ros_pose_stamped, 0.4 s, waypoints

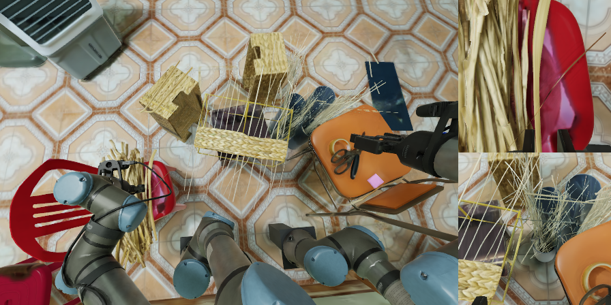R 373 -281 786, 49 1 -87, -2 -100 -3, 88. L 289 443 488, 1 0 -100, 7 -100 1, 20. Camera 254 107 1223, 22 -5 -97, -7 -100 4
right_pose: {position: {x: 0.3726, y: -0.2809, z: 0.7864}, orientation: {x: -0.967, y: 0.012, z: -0.254, w: 0.011}}
right_gripper: {position: 0.0876}
left_pose: {position: {x: 0.2889, y: 0.4426, z: 0.4881}, orientation: {x: 0.999, y: 0.035, z: 0.007, w: 0.003}}
left_gripper: {position: 0.0205}

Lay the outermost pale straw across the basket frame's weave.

left_pose: {position: {x: 0.2831, y: 0.4508, z: 0.3839}, orientation: {x: 0.999, y: 0.035, z: 0.000, w: 0.003}}
left_gripper: {position: 0.0209}
